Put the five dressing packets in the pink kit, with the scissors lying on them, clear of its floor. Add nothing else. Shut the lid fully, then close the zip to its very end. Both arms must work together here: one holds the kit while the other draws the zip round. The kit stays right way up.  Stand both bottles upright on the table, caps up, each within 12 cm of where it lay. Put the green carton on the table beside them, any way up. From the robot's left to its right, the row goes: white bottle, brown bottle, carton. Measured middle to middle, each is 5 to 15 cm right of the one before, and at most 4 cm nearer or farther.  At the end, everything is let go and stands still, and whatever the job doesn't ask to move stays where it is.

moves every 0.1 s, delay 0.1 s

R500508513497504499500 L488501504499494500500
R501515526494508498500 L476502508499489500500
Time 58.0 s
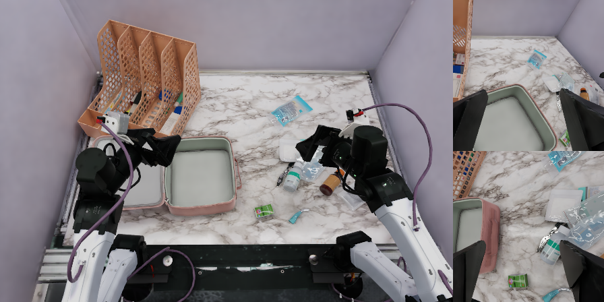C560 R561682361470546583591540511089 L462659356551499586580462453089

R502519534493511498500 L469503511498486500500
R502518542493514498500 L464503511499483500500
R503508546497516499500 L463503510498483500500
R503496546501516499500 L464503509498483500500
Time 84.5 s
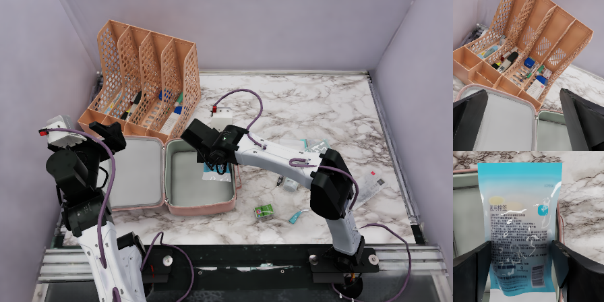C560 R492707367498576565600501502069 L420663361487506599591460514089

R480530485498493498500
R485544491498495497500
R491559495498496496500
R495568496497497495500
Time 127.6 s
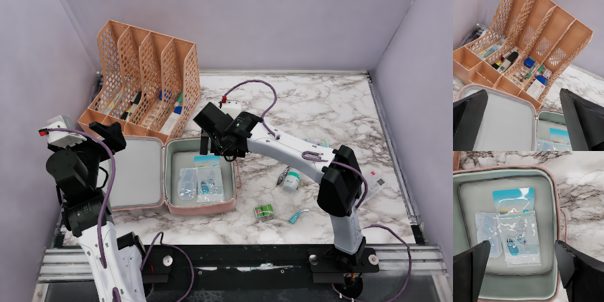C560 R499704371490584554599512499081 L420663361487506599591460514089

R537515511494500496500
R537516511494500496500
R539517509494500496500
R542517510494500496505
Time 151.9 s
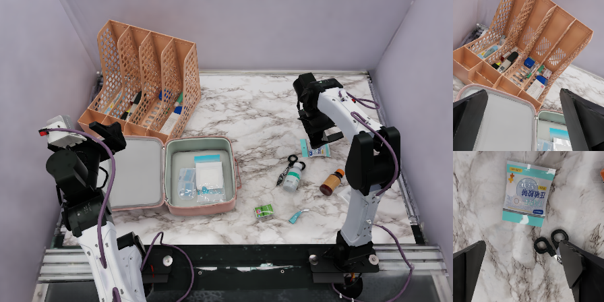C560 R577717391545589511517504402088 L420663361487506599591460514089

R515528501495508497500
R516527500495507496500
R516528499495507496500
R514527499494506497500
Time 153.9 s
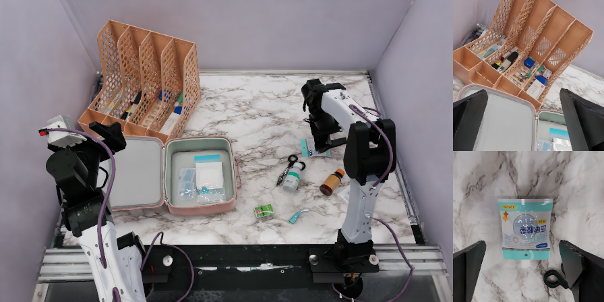C560 R586727393550587502503500400088 L420663361487506599591460514089

hold
R500511499500501501500
R500524498
R500529499
R499528502
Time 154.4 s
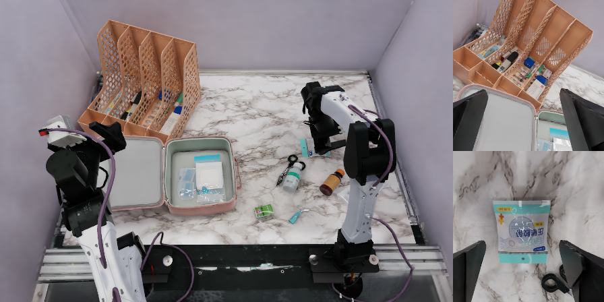C560 R586731391550587500502499400088 L420663361487506599591460514089

R498522506
R498517507
R498514506
R498513505
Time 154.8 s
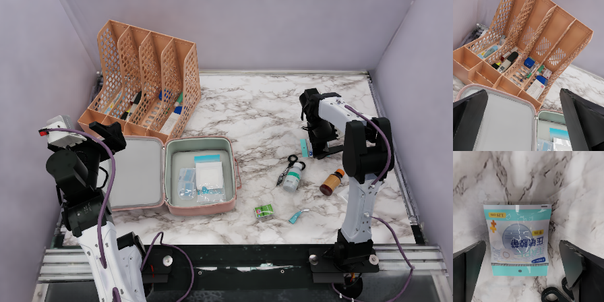C560 R586736392550587501502500400088 L420663361487506599591460514089

R498513503
R499513502
R499510502
R499507502
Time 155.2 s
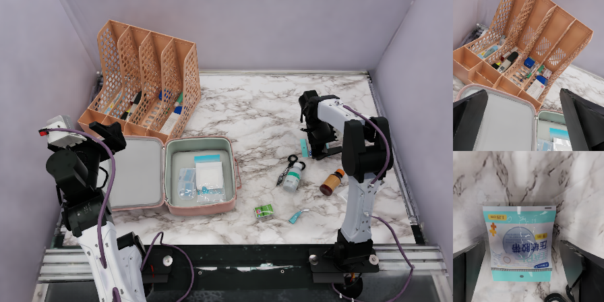C560 R586739392550587501502500400088 L420663361487506599591460514089

R499507501500501501494
R499507501500501501494
R499507501500501501488
R499507502500501501488
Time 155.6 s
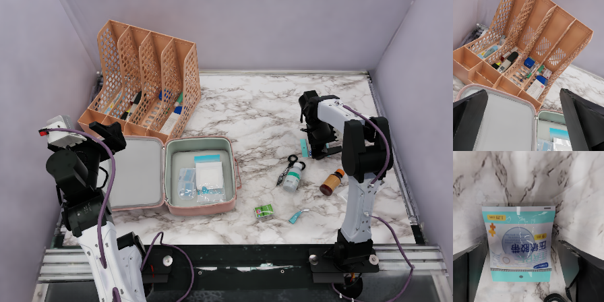C560 R586739392550587501502500400081 L420663361487506599591460514089

R499507502500501501488
R499506502500501501488
R498506503500500501488
R498506503500500501488
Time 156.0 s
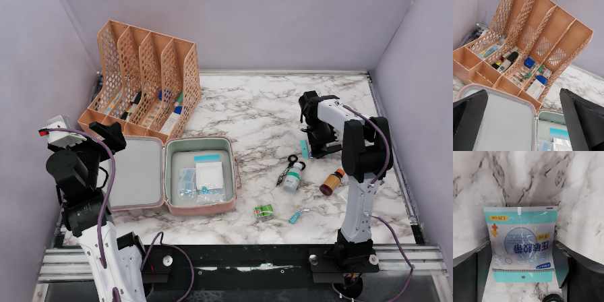C560 R586739391550587500501499400068 L420663361487506599591460514089

R498506503500500501488
R498506503500500501494
R498506503500500501494
R498494503500500501494
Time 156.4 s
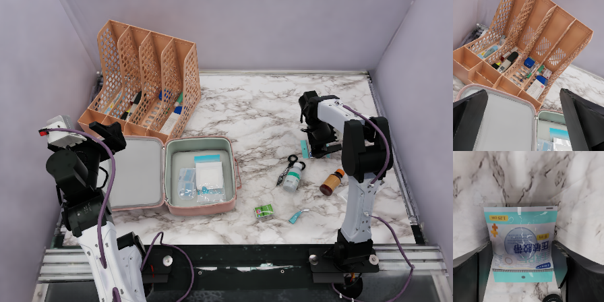C560 R586739391550587500501499400067 L420663361487506599591460514089

R498482503501500501504
R498472503
R498462504
R498464502
R499470500
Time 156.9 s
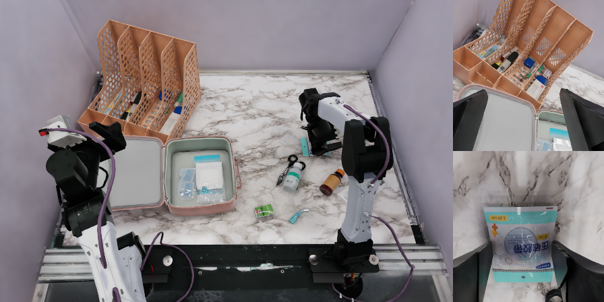C560 R586735393550587501501500400067 L420663361487506599591460514089

R499476497
R499477499
R498478501
R498478501
